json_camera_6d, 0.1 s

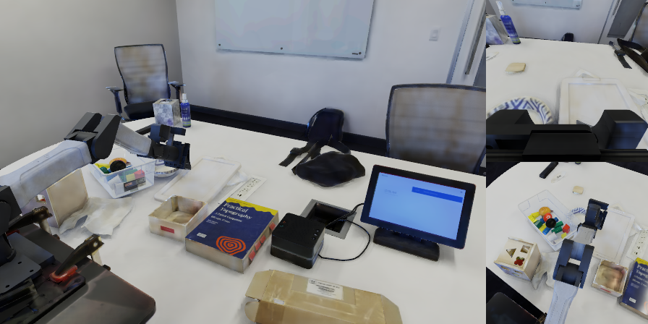R -234 20 1243, 41 8 91, 90 16 -42, 44. Camera 615, 0 -90 -44
{"arm": {"position": [-0.234, 0.020, 1.243], "rotation": [0.177, -0.984, 0.012, 0.896, 0.156, -0.415], "gripper": 0.044}}

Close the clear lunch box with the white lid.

{"arm": {"position": [-0.242, 0.038, 1.246], "rotation": [0.194, -0.980, 0.041, 0.897, 0.160, -0.413], "gripper": 0.044}}
